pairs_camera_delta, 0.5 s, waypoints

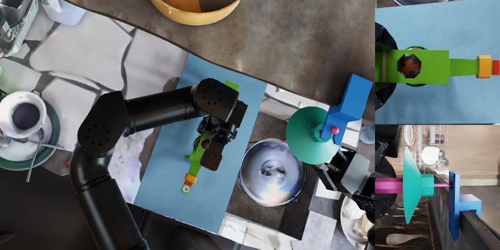R 235 26 680, -76 -59 -27, 56 -81 19, 22. L 72 27 1067, -14 17 98, -91 -41 -6, 45. Camera 1380, 12 -13 -98

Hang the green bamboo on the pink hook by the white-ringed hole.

R: position x=+0 y=+1 z=+0 rotation rx=-0.2 ry=+0.3 rz=-0.2 grip=-22 | L: position x=+5 y=-5 z=-21 rotation rx=+0.1 ry=+0.4 rz=-0.4 grip=-45
